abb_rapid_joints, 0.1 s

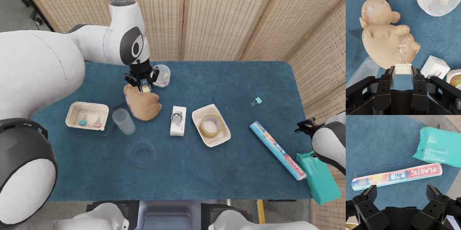R joints 23 -26 -62 -152 -32 134 5, 324 -492 174, 0 0 -100, -89 -46 0, 85. L joints 8 13 -20 -117 -2 118 -73, 521 123 190, -21 -8 -97, 31 -95 1, 28. Camera 139 -8 856, 37 2 -93, 5 -100 0
T_ROB_R: MoveAbsJ [22.5,-25.7,-61.8,-151.8,-32.4,134.0,5.0], vmax, fine, tool0;
T_ROB_R: g_MoveTo 84.9;
T_ROB_L: MoveAbsJ [7.7,13.4,-19.7,-116.7,-2.5,118.1,-73.4], vmax, fine, tool0;
T_ROB_L: g_MoveTo 28.3;

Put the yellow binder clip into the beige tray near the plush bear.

T_ROB_R: g_MoveTo 85.0;
T_ROB_L: MoveAbsJ [10.3,9.5,-18.1,-121.1,-2.0,119.0,-66.7], vmax, fine, tool0;
T_ROB_L: g_MoveTo 0.0;
